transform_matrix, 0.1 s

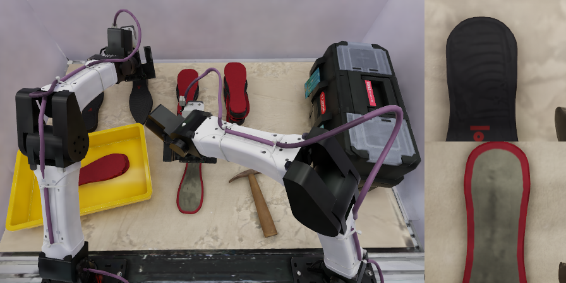R 303 50 66, 48 0 -88, -3 -100 -2, 89. L 619 254 74, 75 11 -65, 15 -99 1, 89. Camera 0 -7 694, 49 -1 -87, -1 -100 0
right matrix: 0.878 -0.034 0.477 0.303 -0.040 -0.999 0.002 0.050 0.477 -0.021 -0.879 0.066; gripper: 0.089
left matrix: 0.644 0.155 0.749 0.619 0.110 -0.988 0.110 0.254 0.757 0.011 -0.654 0.074; gripper: 0.089

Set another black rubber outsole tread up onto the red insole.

right matrix: 0.884 0.032 0.466 0.287 0.030 -0.999 0.013 0.007 0.467 0.002 -0.884 0.080; gripper: 0.090
left matrix: 0.665 0.172 0.727 0.617 0.114 -0.985 0.129 0.257 0.738 -0.003 -0.675 0.038; gripper: 0.090
